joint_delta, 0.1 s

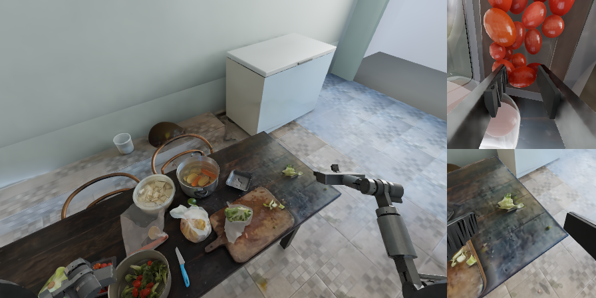R joints 108 -69 -71 -76 12 52 -9, 711 -500 265, 73 1 -68, 1 -100 -1, 96. L joints 103 74 -70 -83 3 75 -62, 275 524 41, 1 15 -99, 36 -92 -14, 32. Torso joints 340. Base. Camera 61 -1 1090, 71 0 -71, 0 -100 0

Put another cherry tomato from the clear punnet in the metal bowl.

L500501500500500500498495 B500500500
